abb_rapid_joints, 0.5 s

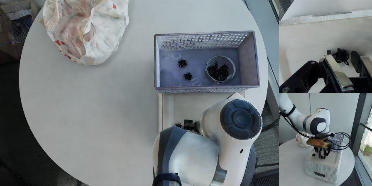R joints -16 4 -2 -136 0 140 -11, 481 -155 170, 0 -1 -100, 13 99 -1, 40. Camera 447 -10 933, 19 6 -98, -2 -100 -7
MoveAbsJ [-15.6,3.6,-2.2,-135.6,-0.1,139.8,-10.5], vmax, fine, tool0;
g_MoveTo 39.9;

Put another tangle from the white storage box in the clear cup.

MoveAbsJ [-15.6,3.6,-2.2,-135.6,0.2,139.6,-10.7], vmax, fine, tool0;
g_MoveTo 0.0;
